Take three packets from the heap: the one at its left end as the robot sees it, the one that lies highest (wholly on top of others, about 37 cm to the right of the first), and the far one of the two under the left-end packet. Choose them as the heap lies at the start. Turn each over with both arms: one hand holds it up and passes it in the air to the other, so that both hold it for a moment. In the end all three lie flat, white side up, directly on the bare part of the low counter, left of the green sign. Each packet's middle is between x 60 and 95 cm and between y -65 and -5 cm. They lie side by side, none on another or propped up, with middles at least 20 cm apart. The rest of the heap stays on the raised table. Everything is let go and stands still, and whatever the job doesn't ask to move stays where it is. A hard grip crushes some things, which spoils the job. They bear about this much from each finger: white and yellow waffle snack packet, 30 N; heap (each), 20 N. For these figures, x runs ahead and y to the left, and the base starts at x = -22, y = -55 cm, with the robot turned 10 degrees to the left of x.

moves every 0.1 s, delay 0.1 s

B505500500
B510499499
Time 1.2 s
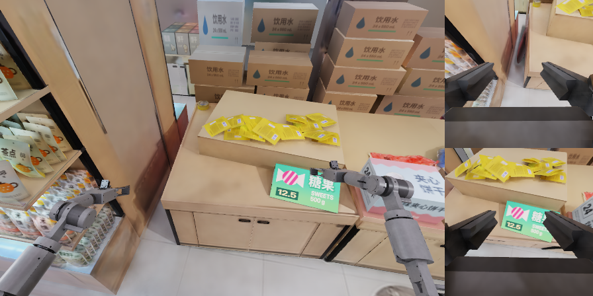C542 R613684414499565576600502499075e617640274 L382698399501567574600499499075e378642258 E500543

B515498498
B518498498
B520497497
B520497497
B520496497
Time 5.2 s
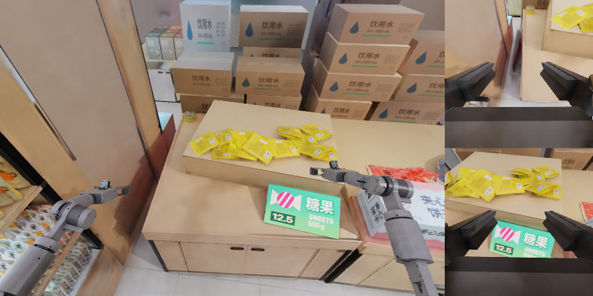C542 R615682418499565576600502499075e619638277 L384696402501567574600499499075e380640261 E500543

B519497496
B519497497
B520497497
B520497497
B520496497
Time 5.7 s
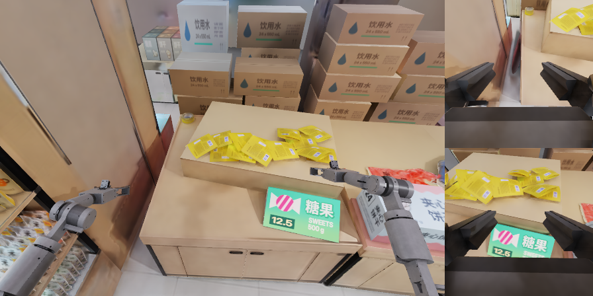C542 R612682419499565576600502499075e616638278 L380695403501567574600499499075e377640262 E500543

B520496497
B520496497
B520497497
B520497497
B520497497
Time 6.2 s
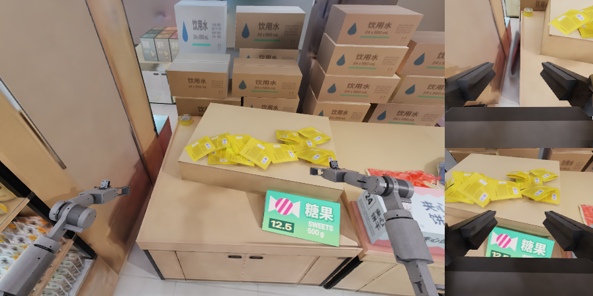C543 R613687416499565576600502499075e617643275 L381700400501567574600499499075e378645259 E500543

B520497497
B520497497
B520497497
B520497497
B520496497
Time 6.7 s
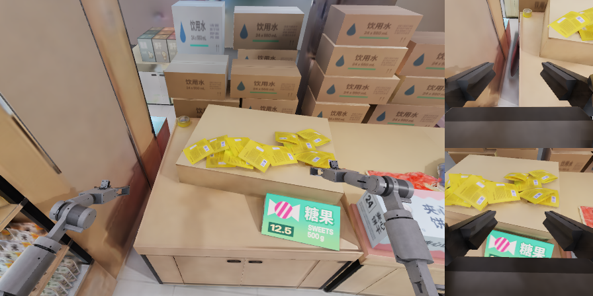C542 R614684419499565576600502500075e618640278 L382697403501567574600499499075e379642262 E500543

B520496497
B520496497
B520497497
B520497497
B520497497
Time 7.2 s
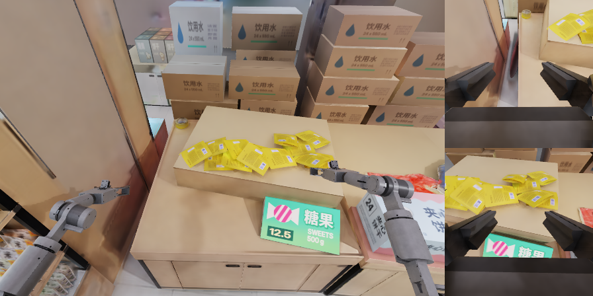C542 R613686413500565576600502498075e615642272 L381699401502567574600499498075e376644260 E500543

B520497497
B520497497
B520497496
B520496496
B520496497
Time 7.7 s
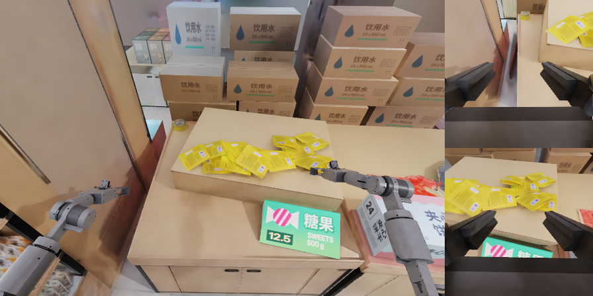C542 R611689414500565576600502499075e614645273 L379703400502567574600499499075e375647258 E500543

B520496497
B520497497
B520497497
B520497497
B520497497
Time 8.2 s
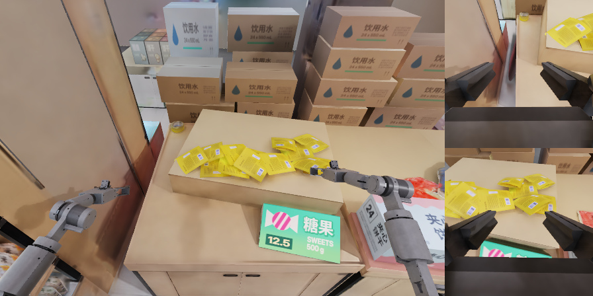C543 R616685412500565576600502498075e618640271 L384698399502567574600499498075e379643258 E500543

B520497497
B520497497
B519497497
B519496497
B519496497
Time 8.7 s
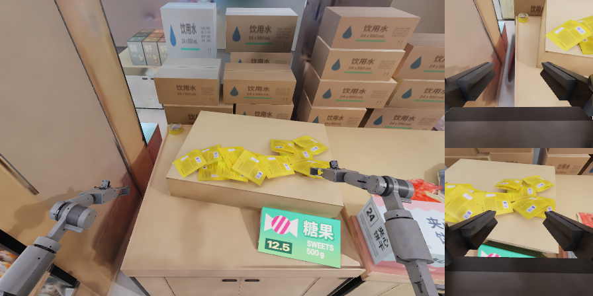C542 R610684412500565576600502499075e614640271 L379697397502567574600499499075e375642256 E500543

B520496497
B520497497
B520497497
B520497497
B520497497
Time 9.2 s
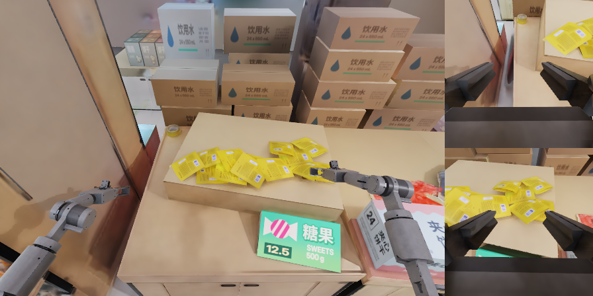C542 R611684417500565576600502499075e615640276 L380698403502567574600499499075e376642261 E500543

B520497497
B520497497
B520497497
B520497497
B520496497
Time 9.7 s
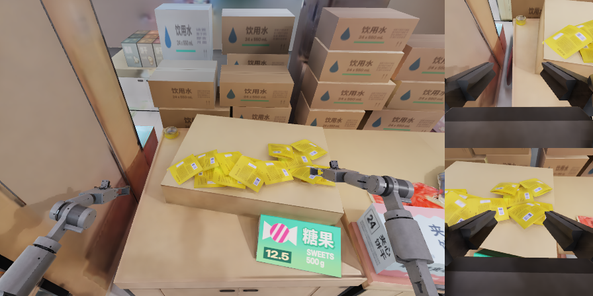C543 R613685414501565576600502498075e615641273 L382699402503567574600499497075e376643261 E500543

B520496496
B520496497
B520497497
B520497497
B520497497
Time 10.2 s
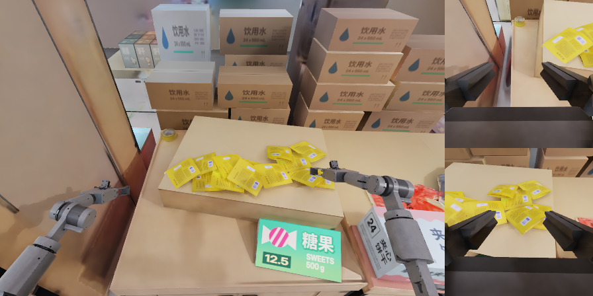C543 R615688412500565576600502498075e618644271 L384702399502567574600499498075e379646257 E500543

B520497497
B520497497
B520497497
B520497497
B515497497
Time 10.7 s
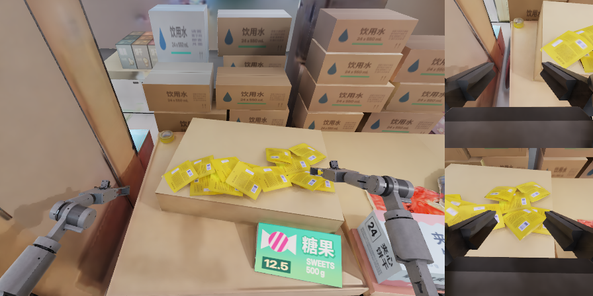C542 R613685416500565576600502499075e616641274 L382699401502567574600499498075e377643259 E500543

B510498498
B505499499
hold
hold
hold
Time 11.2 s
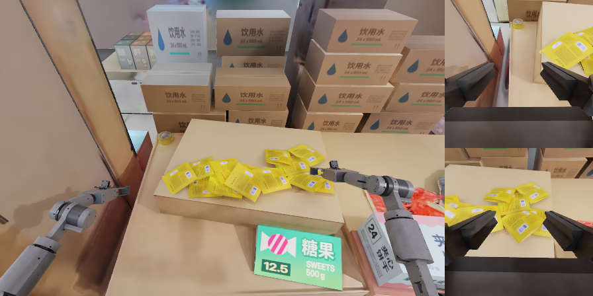C542 R612684418499565576600502499075e615640276 L381697402501567574600499499075e377642261 E500543

R496502499500501501500e499500498
R484510498501503505500e495502493
R468520495503504510500e489503486
R454528491504506515500e485504480
R442532485504508519500e482504476
R433532478504508521500e479504473
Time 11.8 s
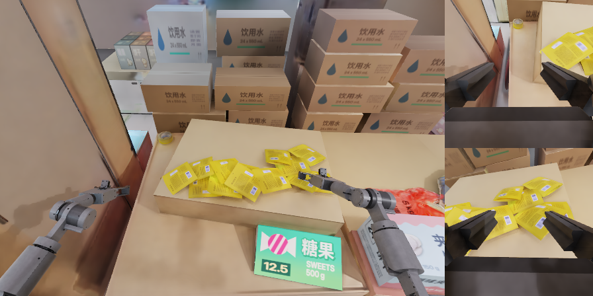C542 R593694414493560580596525489075e610641269 L381697402501567574600499499075e377642261 E500543

R428531472504508523500e478503471
R426526467504508525500e478501470
R427520463504507525500e479500471
R435514463503505523500e481498474
R446508467502504519500e484498479
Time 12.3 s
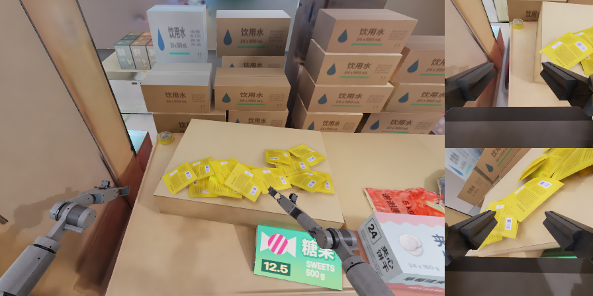C542 R555707397479548585573566481075e600642255 L381697402501567574600499499075e377642261 E500543

R460504474501504516500e488498484
R476502483501502509500e494498491
R491500494500501503500e497499496
R498500499
hold
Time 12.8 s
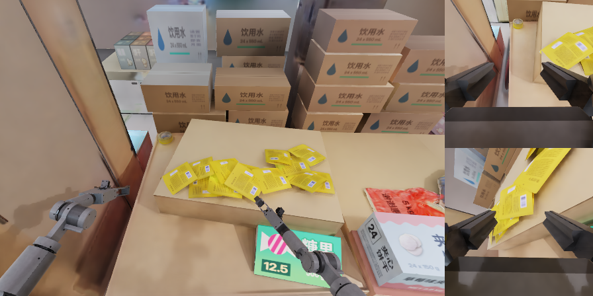C542 R543708389475544587561576479075e597641250 L381697402501567574600499499075e377642261 E500543

hold
hold
R500502500505500507500
R500504500511500513500
R503506501513500513500
R502505501513500513500
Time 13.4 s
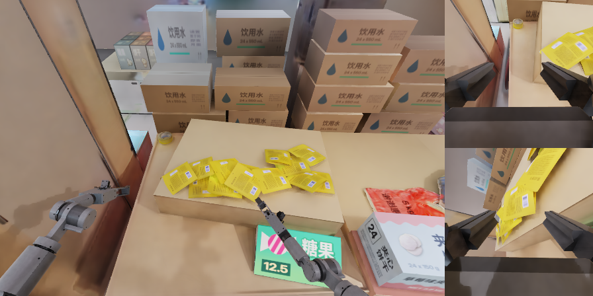C542 R543710389471528591547587488075e602642258 L381697402501567574600499499075e377642261 E500543

R499503502513499513500
R499502502512499513500
R498499502508500507500
R497500502507500506500
R498502500509500510500
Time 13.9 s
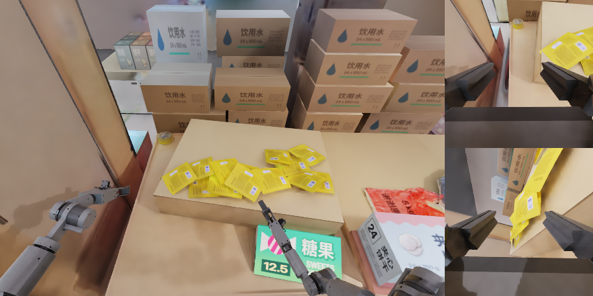C542 R544713389468505594528596504075e596642276 L381696402501567574600499499075e377644261 E500543

R496501502509500508500
R496500503506500507500
R499504501506500506500 L500497500
R500506500507500506500 L501494499
R499504500505500506500 L501492499
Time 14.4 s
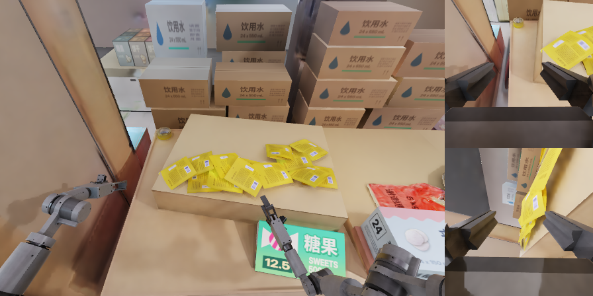C543 R545705387467491594515598515075e590643282 L383691399501567574600499500075e379647260 E500543

R499505500505500504500 L500492499
R499505500505500504500 L500491500
R500505500505500506500 L500491499
R500504500506500508500 L501490499
R499503499504500507500 L500490499
